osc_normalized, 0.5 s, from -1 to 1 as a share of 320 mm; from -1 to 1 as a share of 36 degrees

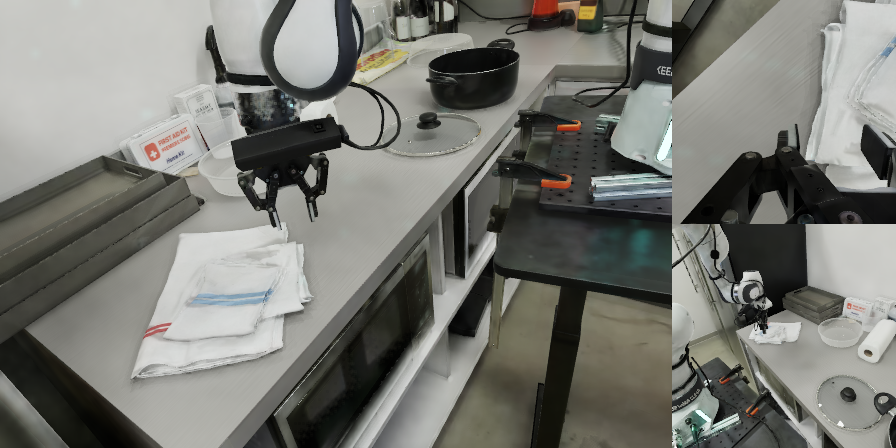R 491 247 111, 2 1 -100, 77 64 2, 47. Camera 117 720 476, 45 -71 -55, -89 -43 -17

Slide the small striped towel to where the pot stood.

[-0.002, -0.001, -0.022, 0.004, -0.002, 0.003, -0.10]
